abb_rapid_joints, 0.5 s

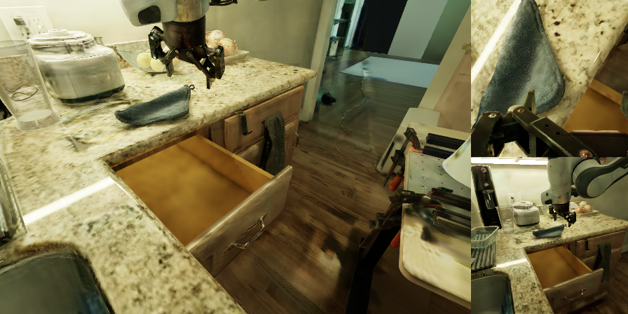R joints 2 33 40 -92 -57 112 -45, 640 300 105, 36 -36 -86, -91 -34 -23, 88. Camera 276 675 261, 44 -68 -59, -84 -54 0
MoveAbsJ [1.9,33.5,40.3,-92.0,-57.0,111.7,-45.0], vmax, fine, tool0;
g_MoveTo 87.6;

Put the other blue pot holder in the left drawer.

MoveAbsJ [14.3,52.9,34.2,-54.2,-58.3,91.3,-67.2], vmax, fine, tool0;
